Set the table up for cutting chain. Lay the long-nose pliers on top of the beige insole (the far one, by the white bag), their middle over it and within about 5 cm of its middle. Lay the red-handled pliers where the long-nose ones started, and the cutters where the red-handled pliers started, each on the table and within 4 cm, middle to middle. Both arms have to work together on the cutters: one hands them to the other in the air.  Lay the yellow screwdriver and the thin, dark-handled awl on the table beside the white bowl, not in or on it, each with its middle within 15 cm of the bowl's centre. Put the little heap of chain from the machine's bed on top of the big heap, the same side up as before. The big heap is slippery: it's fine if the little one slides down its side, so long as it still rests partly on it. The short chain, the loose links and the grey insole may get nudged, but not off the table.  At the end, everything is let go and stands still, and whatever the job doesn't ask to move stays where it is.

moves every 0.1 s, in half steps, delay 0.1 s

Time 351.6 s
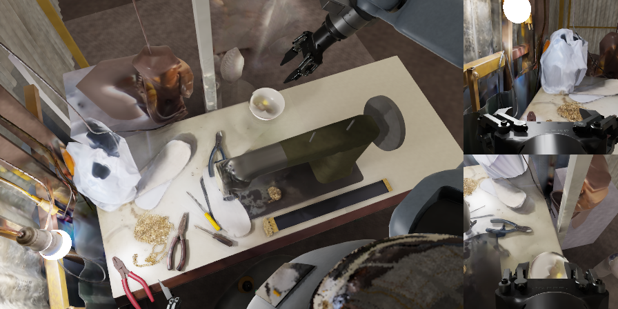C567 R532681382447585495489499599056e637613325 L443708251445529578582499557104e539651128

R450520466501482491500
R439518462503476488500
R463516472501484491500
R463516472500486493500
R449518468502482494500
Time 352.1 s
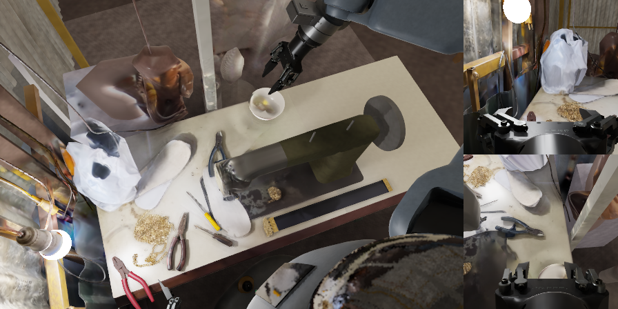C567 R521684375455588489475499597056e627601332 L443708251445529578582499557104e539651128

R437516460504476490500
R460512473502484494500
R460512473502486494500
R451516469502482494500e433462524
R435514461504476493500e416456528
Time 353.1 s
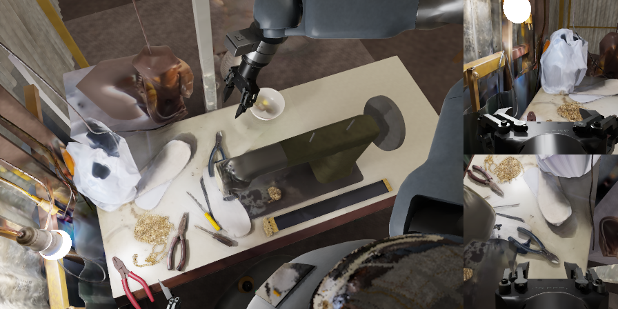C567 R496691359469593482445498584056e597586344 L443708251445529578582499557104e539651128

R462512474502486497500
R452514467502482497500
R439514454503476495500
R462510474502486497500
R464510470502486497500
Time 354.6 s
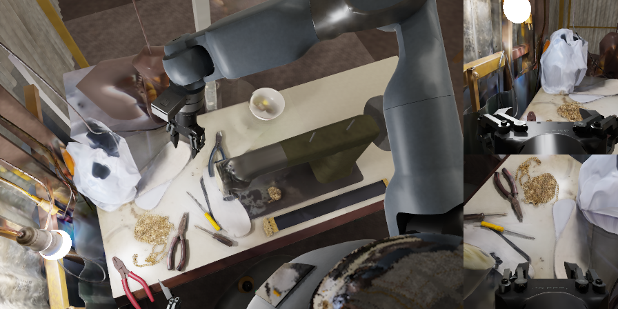C567 R466701331486597480415499553056e556583344 L443708251445529578582499557104e539651128

R480514457503488499500
R487516454504488498500
R488520445504486498500
R487524423502482497500e458516492
R492518452501490498500e476516497
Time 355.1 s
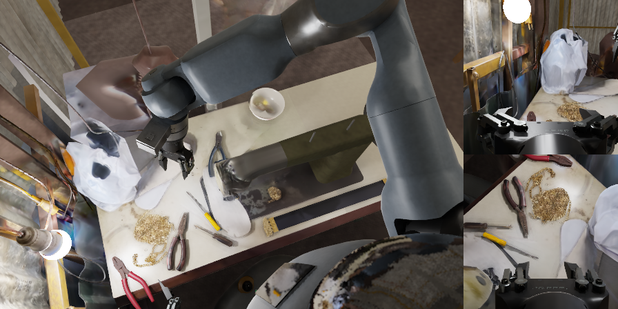C567 R461705318490598481409499541056e545584341 L443708251445529578582499557104e539651128

R497518448501490498500
R500522441503488499500
R503526421503484499500
R503518450501490498500
R505520451501490498500
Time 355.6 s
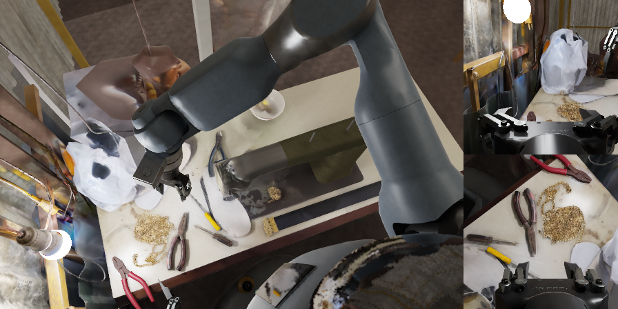C567 R460710304493598483405499532056e538586339 L443708251445529578582499557104e539651128

R505526444504488498500
R508532424504482498500
R505520451503488499500e479522496
R505526458501490498500e481528500
R507534455500490500500
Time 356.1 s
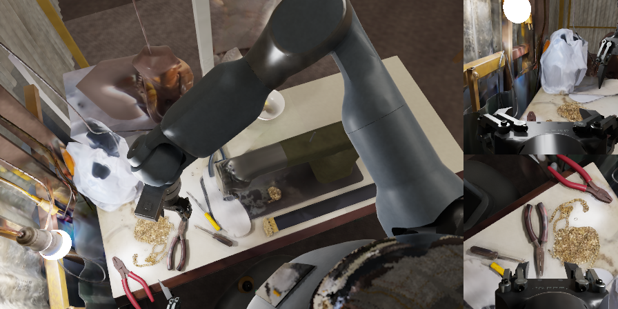C567 R461716291495599485402499522056e530590337 L443708251445529578582499557104e539651128

R507536452501488498500
R507528462501490498500
R502526478502494501500
R502526489
R505526492e495530504
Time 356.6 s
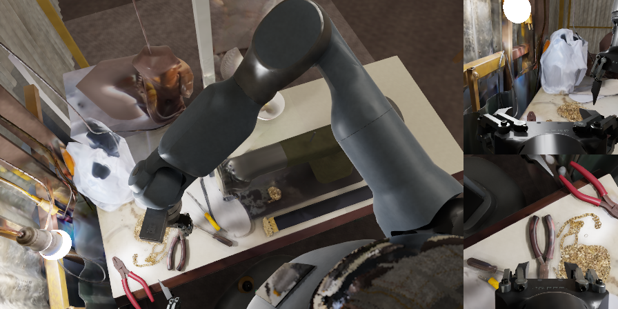C567 R461723283496599486401498515056e525595335 L443708251445529578582499557104e539651128

R504522493501498498500e497530505
R503516492
R499514494
R499514494500498500500
R500516496
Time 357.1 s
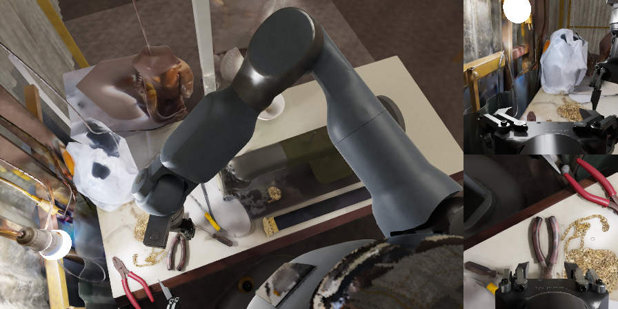C567 R462728281497599486401499514056e524600335 L443708251445529578582499557104e539651128

R501512498
R501506498e502516504
Re504512505
hold
hold
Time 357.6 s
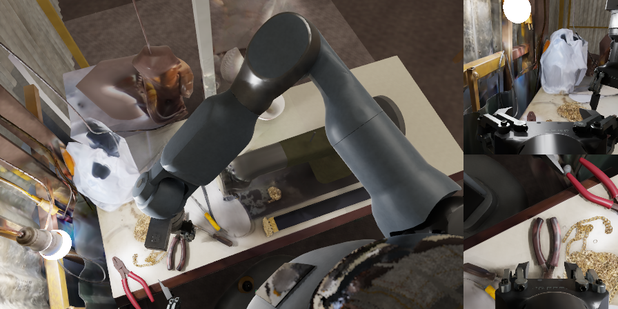C567 R462729281497599486401499512056e523602336 L443708251445529578582499557104e539651128

hold
R503502499
R508506495
R510506492500502500500
R507508493
R503510495
R502512497
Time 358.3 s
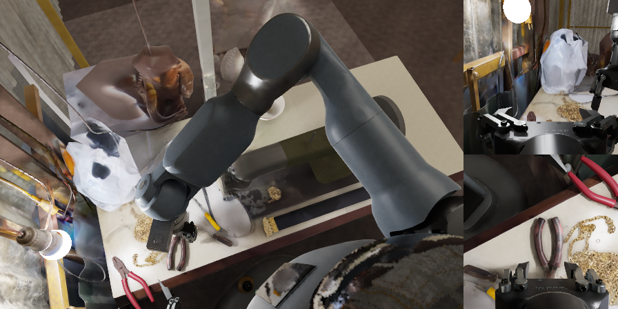C567 R463731280497599486401499514055e524603336 L443708251445529578582499557104e539651128

R501516498
R501518498
R501514498
R500510500e502518504
R498510499e504518505
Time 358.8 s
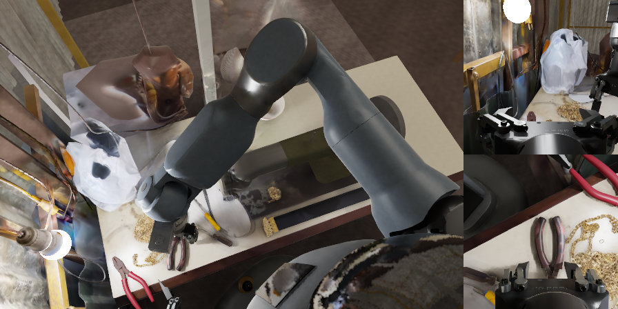C567 R464734280497599487401499514055e523606336 L443708251445529578582499557104e539651128

R499510497
R501508498
R500508500
R500510500
R500512500
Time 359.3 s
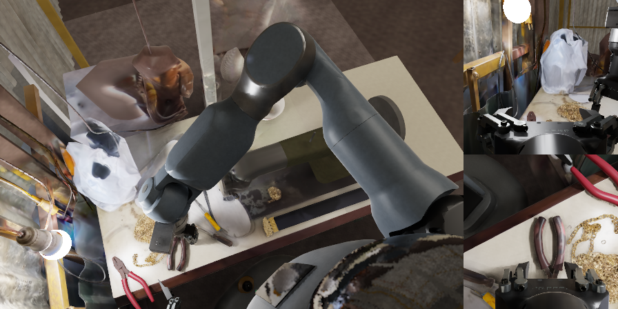C567 R464736280497599486401499514055e523608337 L443708251445529578582499557104e539651128

R501510498
R500500500
hold
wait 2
R500500500500500500460
R500500500500500500460
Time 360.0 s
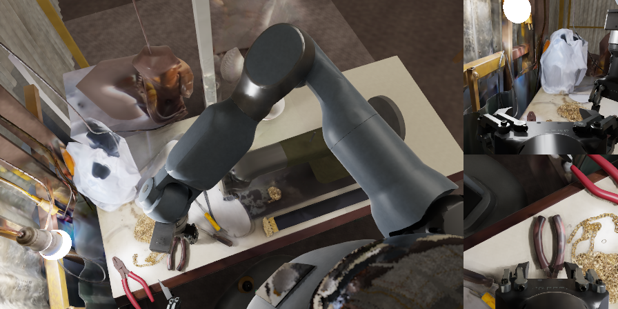C567 R464736280497599486401499514051e523609337 L443708251445529578582499557104e539651128

R500502500500500500460
R500502500500500500461
R500502500500500500461
R500502500500500500461
R500494500
R500488500
R500468500
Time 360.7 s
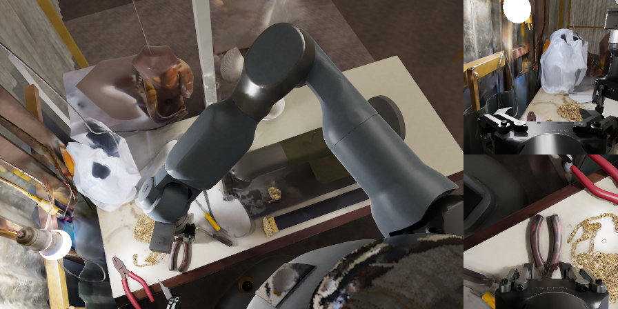C567 R464735280497599486401499514039e524608337 L443708251445529578582499557104e539651128

R501450498
R497462498
R499484497
R504496498
R504498498
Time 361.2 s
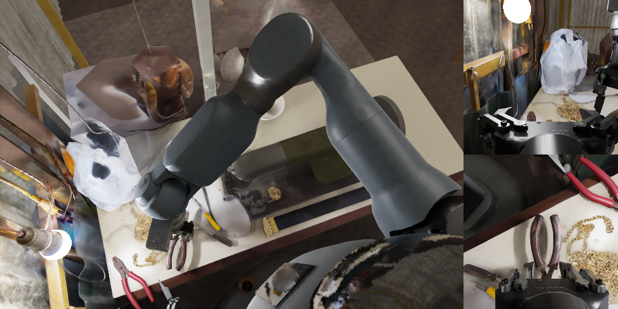C567 R463730280497599486401499514039e525604337 L443708251445529578582499557104e539651128

R504498498
R502496497
R501498498
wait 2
R500486507
R500476514503498499490
R498480541504496500490
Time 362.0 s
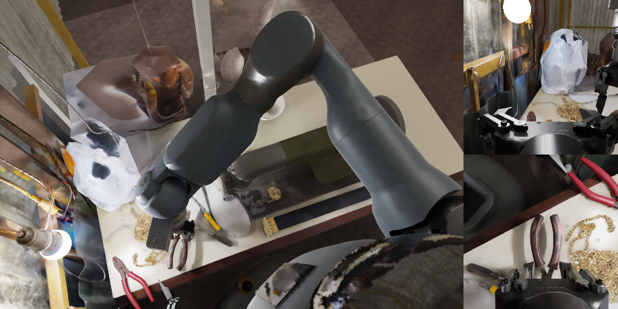C567 R464728281498599487401499514039e525603337 L443708251445529578582499557104e539651128

R496492562506496499490
R498502560506500499490
R490502560504506500490
R489502566504508500490
R486502579506510499490
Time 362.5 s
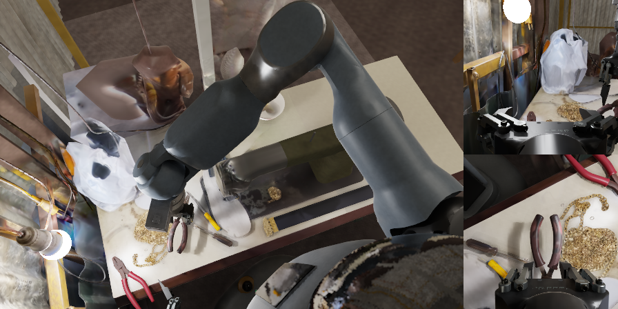C567 R463726293498599490401500514039e529600338 L443708251445529578582499557104e539651128

R482498576506512499490
R479496579504516500490e519514515
R480494577502516501490e521516516
R477496573502518501490
R473496573502520501490
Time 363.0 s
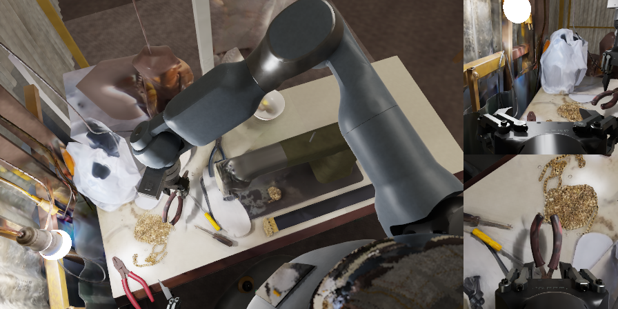C567 R459725312498600493403500526039e533601341 L443708251445529578582499557104e539651128

R476496572502520501490
R475500574500520500490
R471504572500522500490
R472506567502520501490
R470516555502518501490
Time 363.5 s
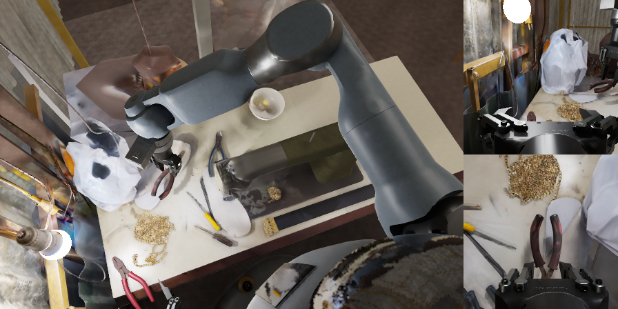C567 R453725329496600494409499542039e533604342 L443708251445529578582499557104e539651128

R470526547500516500490
R480520528500510500490e489534498
R484522514e494532498
R485528502500504500490
R492524502
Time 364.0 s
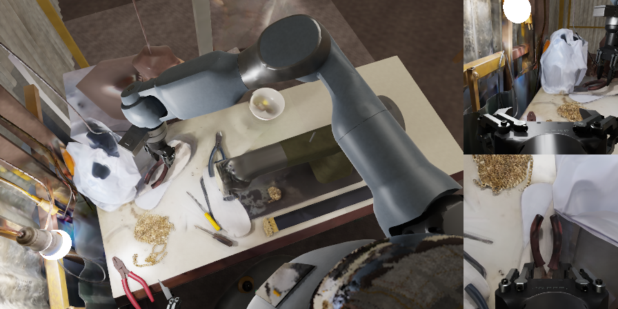C567 R448730336495600494414499551039e530610341 L443708251445529578582499557104e539651128

R494514501
R497512505
R497510501502500501519
R498504499500498500519
R500496500500498500517
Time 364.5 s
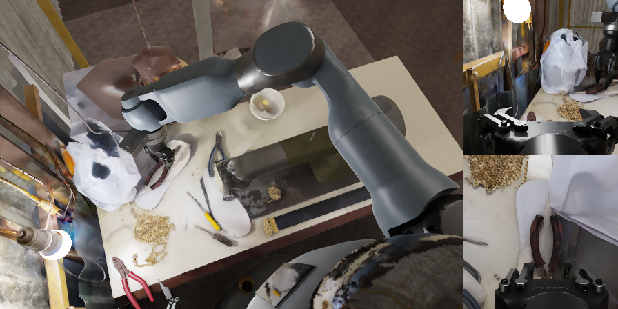C567 R447733337495600494414499552046e529613340 L443708251445529578582499557104e539651128

R499490502500498500506
R499474502
R500462500e513488506
R499474502e510494506
R498494499
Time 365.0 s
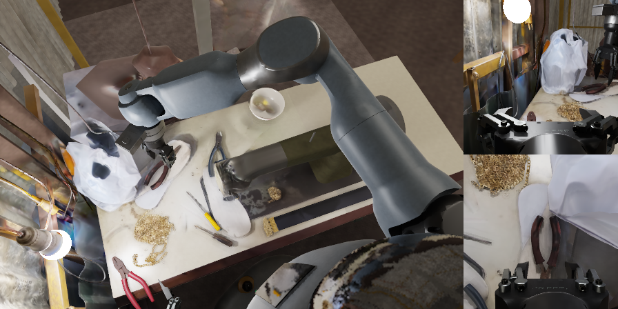C567 R447727337495600494414499551057e530611341 L443708251445529578582499557104e539651128

R503504499
hold
hold
hold
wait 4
R503490488502494501469
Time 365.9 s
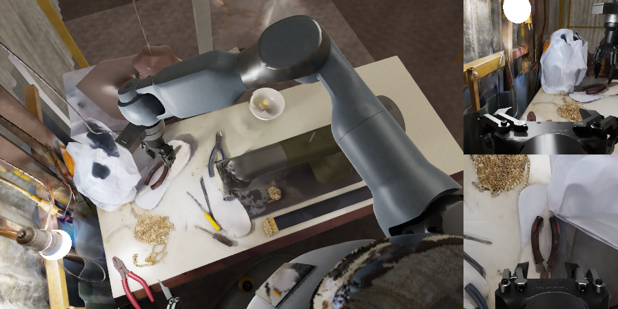C567 R447727337495600494414499551057e531610341 L443708251445529578582499557104e539651128

R505478477502488501469
R511474460501476498477
R518480450501466498494
R524488439501462498500
R526490436501462498500
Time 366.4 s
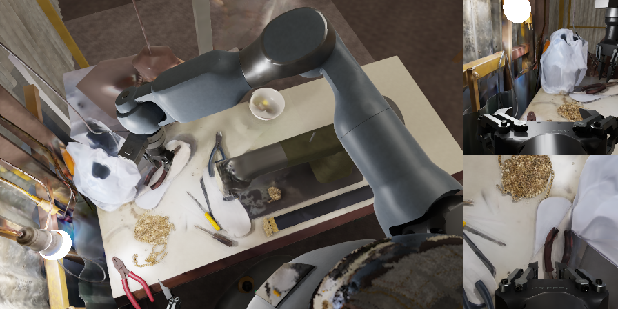C567 R450723328497600494406499534027e531606341 L443708251445529578582499557104e539651128

R525492438502462501500e508492503
R524494439502460501500e510496504
R530496438498462499500
R530496441501462498500
R530494448503462499500
